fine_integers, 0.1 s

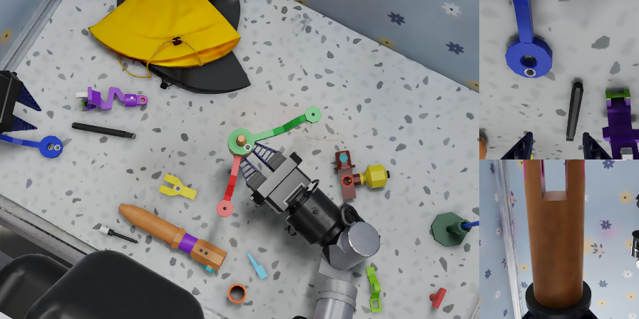R 401 18 172, 26 96 0, -96 26 0, 22. L 263 412 107, 8 -36 -93, 93 36 -6, 37. Camera 191 -101 1317, 16 9 -98, 48 -87 0
40123,1811,17222,-10069,13224,10139,2180,26260,41234,10703,15952,23561,-3777,3712

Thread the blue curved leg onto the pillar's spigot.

40136,1793,17220,-10060,13222,10140,0,24161,42410,9636,16235,23711,-3401,3782
